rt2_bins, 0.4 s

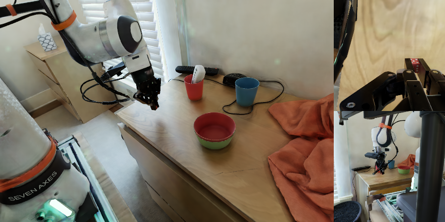R 364 114 45, 4 -12 -99, 94 34 0, 13. Camera 115 -388 442, 40 68 -61, 78 -60 -16

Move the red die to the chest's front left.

0 128 129 119 128 128 128 255
